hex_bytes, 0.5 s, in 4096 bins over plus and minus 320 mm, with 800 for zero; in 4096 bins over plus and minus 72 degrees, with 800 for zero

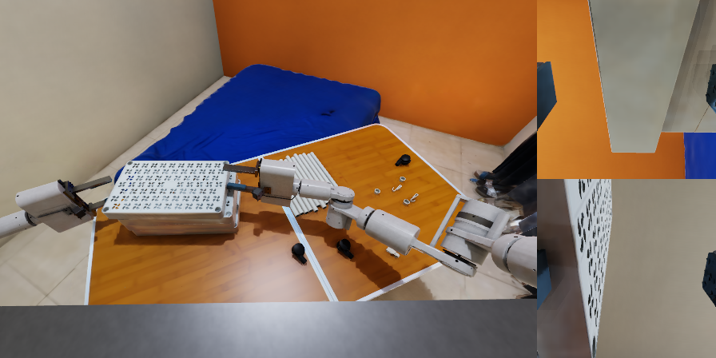R -111 506 422, -98 -1 18, 1 -100 1, 71. L -457 543 410, 88 0 47, 0 100 0, 70. Base. Camera 668, 0 77 64, 100 0 0

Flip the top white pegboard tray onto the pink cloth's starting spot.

81280485F8008008003FA80180D8487FE8007FCCFC800800800
